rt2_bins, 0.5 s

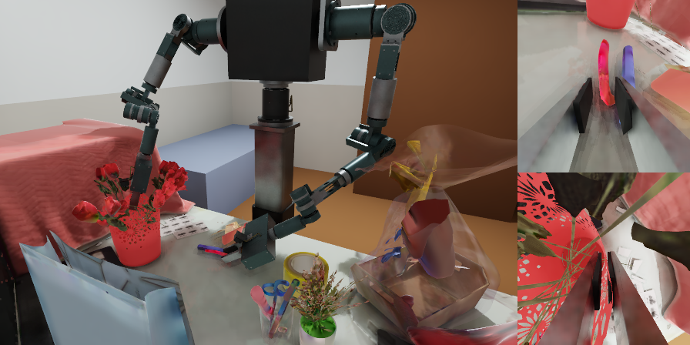R 529 -246 142, 29 -17 -94, -64 -77 -6, 5. L 457 62 25, 29 -80 -53, -87 -45 20, 23. Base. Head 0 58. Camera 1078 536 569, -81 -48 -34, -51 86 0

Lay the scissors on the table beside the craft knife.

0 128 128 128 128 128 128 255 132 129 142 127 126 129 166 128 128 128 128 128
